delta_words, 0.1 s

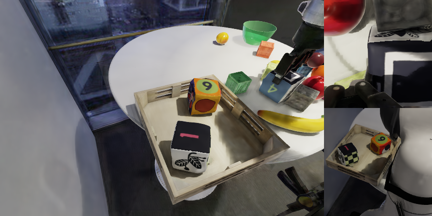R 394 299 418, 0 100 0, -85 0 -53, 74. Camera 358, 1 73 69, 100 -1 0

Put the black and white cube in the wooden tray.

R right 2 near 4 tipaway 0 close 40
